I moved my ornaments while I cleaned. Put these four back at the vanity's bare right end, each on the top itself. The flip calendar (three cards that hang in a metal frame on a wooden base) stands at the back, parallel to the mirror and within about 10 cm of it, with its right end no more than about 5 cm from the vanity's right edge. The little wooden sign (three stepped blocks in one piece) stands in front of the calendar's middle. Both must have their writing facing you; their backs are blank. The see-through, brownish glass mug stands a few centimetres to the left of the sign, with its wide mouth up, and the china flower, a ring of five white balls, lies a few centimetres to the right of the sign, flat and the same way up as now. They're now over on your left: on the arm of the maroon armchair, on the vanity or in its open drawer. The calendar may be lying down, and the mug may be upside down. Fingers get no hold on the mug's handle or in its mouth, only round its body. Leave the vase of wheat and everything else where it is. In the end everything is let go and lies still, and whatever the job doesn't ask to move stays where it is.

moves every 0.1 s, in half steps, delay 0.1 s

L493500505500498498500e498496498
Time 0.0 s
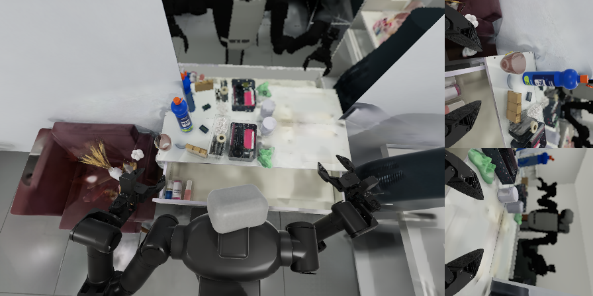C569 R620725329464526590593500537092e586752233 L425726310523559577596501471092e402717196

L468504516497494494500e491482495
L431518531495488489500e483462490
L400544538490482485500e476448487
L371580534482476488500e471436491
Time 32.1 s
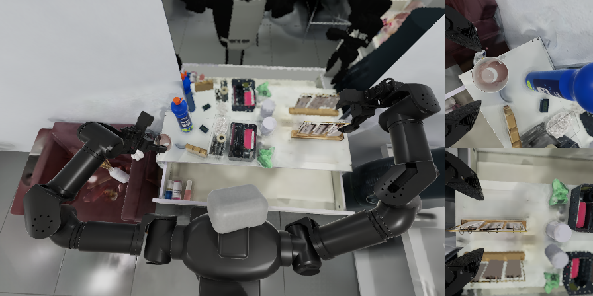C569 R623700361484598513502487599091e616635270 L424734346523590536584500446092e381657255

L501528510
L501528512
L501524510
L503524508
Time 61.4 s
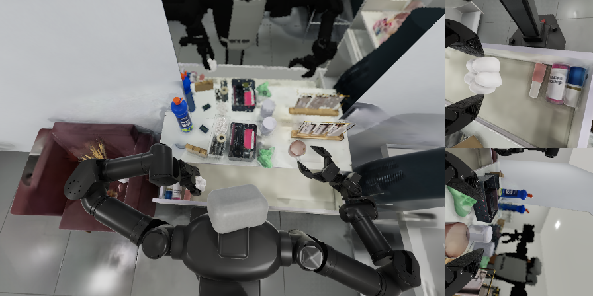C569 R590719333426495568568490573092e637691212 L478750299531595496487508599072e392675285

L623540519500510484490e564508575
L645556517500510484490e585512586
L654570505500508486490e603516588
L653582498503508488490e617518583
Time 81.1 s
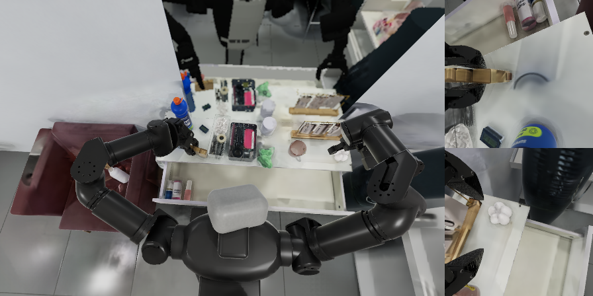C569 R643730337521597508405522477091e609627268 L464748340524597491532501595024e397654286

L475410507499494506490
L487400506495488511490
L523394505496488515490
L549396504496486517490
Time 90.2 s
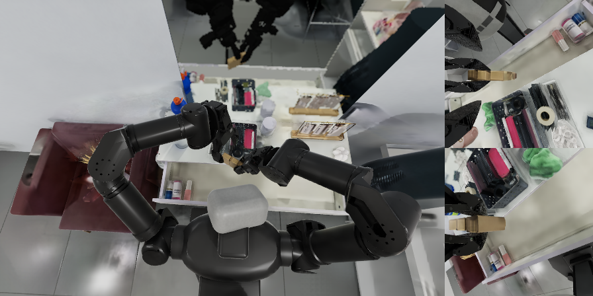C569 R516721314460590515446489417025e589611258 L509706321524593472554511584092e424634293

hold
hold
R503500508500506502490e498500500
R514502533504522503490e501498494
R538504568511544507490e504496485
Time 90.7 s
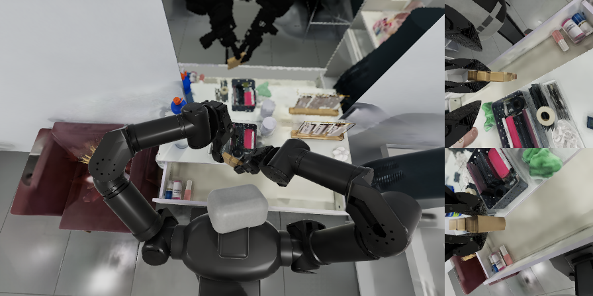C569 R518721319459589522437490423025e590611256 L509706321524593472554511583092e424634293

R574502596515566508490e507496477
R624502612517586506490e511494471
R678502609517600504490e512496464
R728502585516610498490e514496462
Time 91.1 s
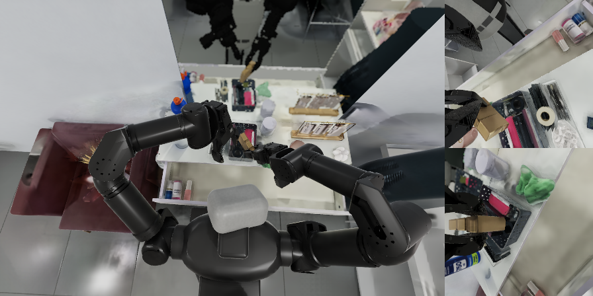C569 R547720342481582554403493477025e592610251 L509706321524593472554512583092e424634293

R761506541511614493490e513496460
R761508488505610491490e512498462
R731512448499596492490e510498467
R679510434497574492490e509500473
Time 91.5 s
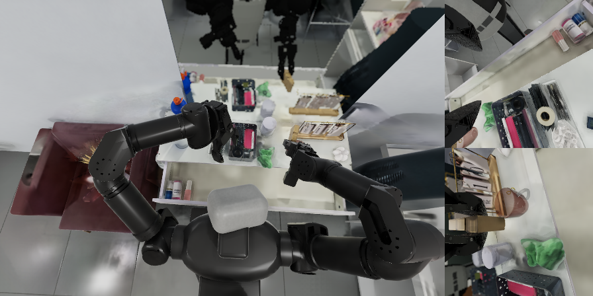C569 R592722341524580555410498543025e594610245 L509706321524593472554512583092e424634293

R609506449495546495490e504500483
R540502477498518498490e501500494
R508498497
hold
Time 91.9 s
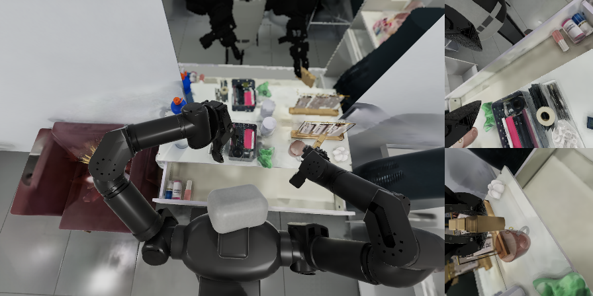C569 R605722335537580548420500560025e595610243 L509706321524593472554512583092e424634293

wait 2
R507500509502506500490e501502510
R524498531504520502490e503506538
R539504556506538503490e505516572
R550516564507554505490e508530602
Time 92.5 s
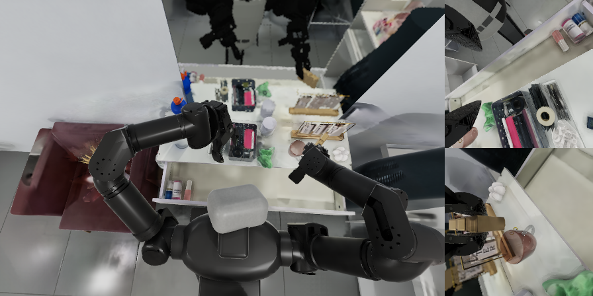C569 R612722342546578542435496576025e595613253 L509706321524593472554512583092e424634293

R549540553501564510490e510544616
R540562531498572514490e511558620
R527580503492574515490e512568611
R509586479488568516490e510570596
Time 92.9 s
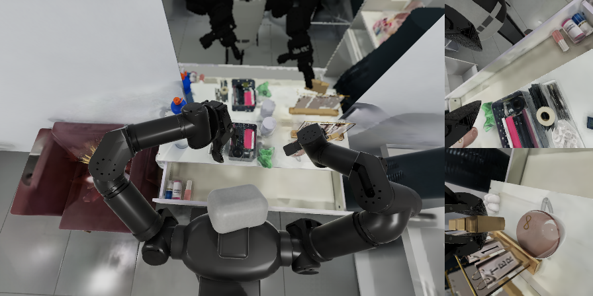C569 R620731346554583517478494597025e597621270 L509706321524593472554512583092e424634293

R496576470488554514490e507560572
R491550479491532509490e505540544
R493522493495512505490e502518518
R498506500
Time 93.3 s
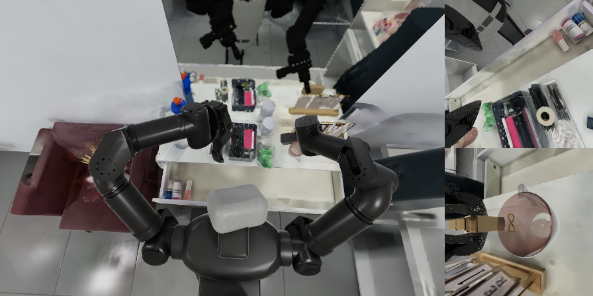C569 R620742341550587498505500600025e598630281 L509706321524593472554512583092e424634293

hold
hold
hold
R502514500
R506524501
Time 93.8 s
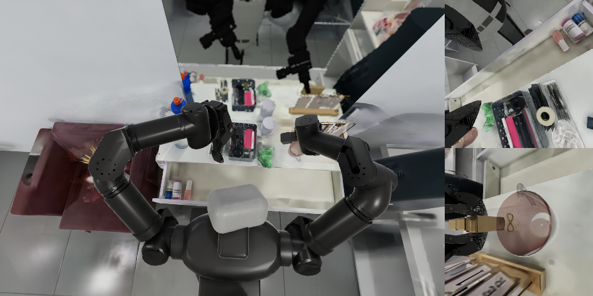C569 R620743342550587497505501600025e598631283 L509706321524593472554512583092e424634293

R508530501
R508530501
R506520501
R502514502
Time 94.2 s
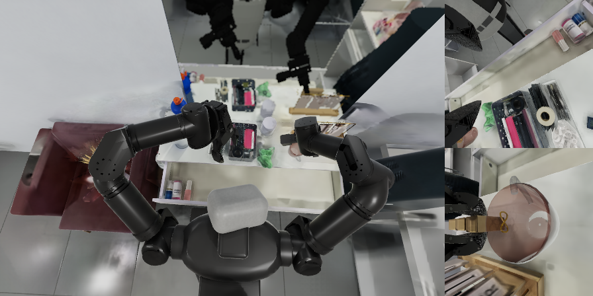C569 R621748341550587497505501600025e599633284 L509706321524593472554512583092e424634293

R500514504
R500512502
R500510500
R500504500502500500525
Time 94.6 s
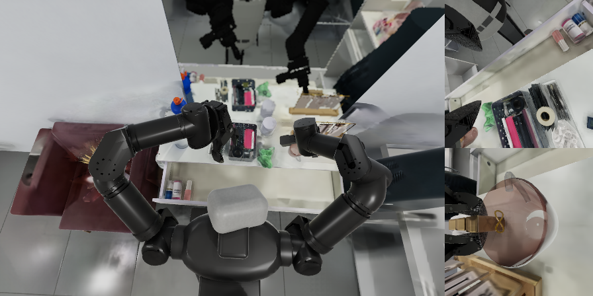C569 R621750342550587497504501600025e599635286 L509706321524593472554512583092e424634293

R500502500502500500525
R498502500500500500522
R498500500500500500509
hold
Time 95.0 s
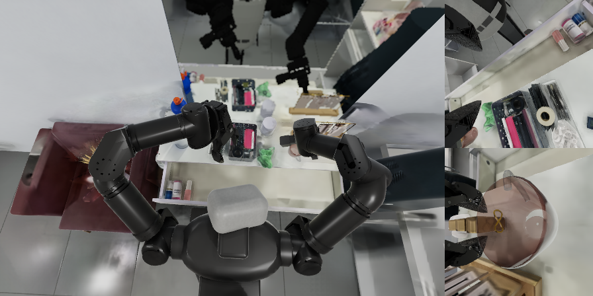C569 R622750342550587498504500600048e599635286 L509706321524593472554512583092e424634293

hold
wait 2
R486470502
R474442501
R461412507502498500540
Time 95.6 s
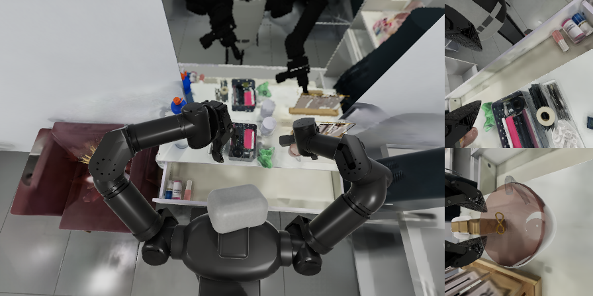C569 R619745342550587497505501600048e598632283 L509706321524593472554512583092e424634293

R454400506502498500540
R471394491502498500534
R490394471502500500517
R501392462502500500506
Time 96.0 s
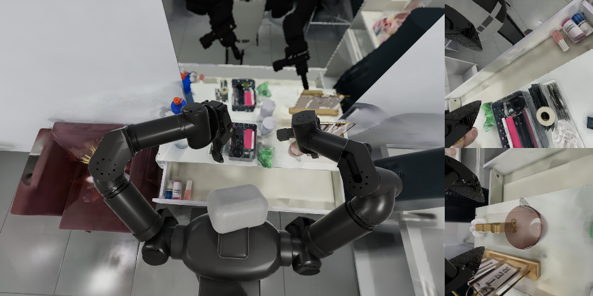C569 R613725338550587497505501600090e594622274 L509706321524593472554512583092e424634293

R501392462
R504436479
R503480496
hold
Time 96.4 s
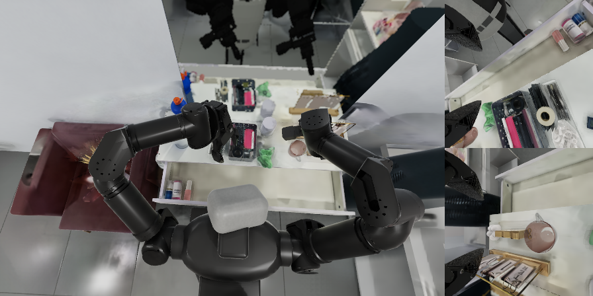C569 R613711334550587498504500600091e594615263 L509706321524593472554512583092e424634293

hold
hold
hold
hold
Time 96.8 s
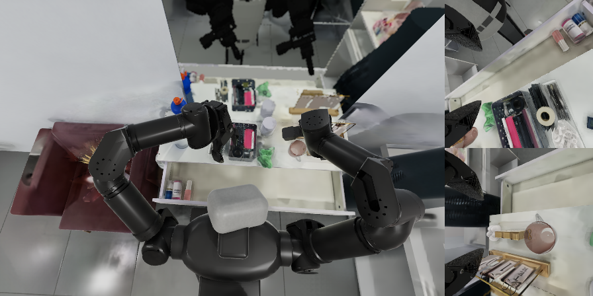C569 R613711333550587498504500600091e594615262 L509706321524593472554512583092e424634293

hold
hold
hold
hold
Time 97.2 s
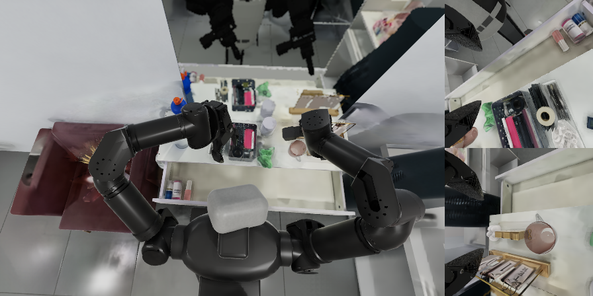C569 R613711333550587498504500600091e595615262 L509706321524593472554512583092e424634293

hold
hold
hold
hold
